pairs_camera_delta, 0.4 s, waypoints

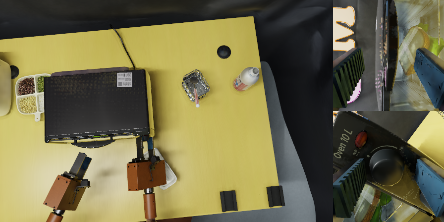R -76 107 956, -9 -98 17, 57 9 82, 50. L -267 156 877, 36 -88 33, 3 36 93, 51. Camera 1100, 0 -14 -99

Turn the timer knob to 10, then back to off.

R: position x=+1 y=+29 z=+5 rotation rx=-1.4 ry=+28.6 rz=-6.0 | L: position x=+0 y=+1 z=+1 rotation rx=+0.1 ry=-0.2 rz=-0.5 grip=-1
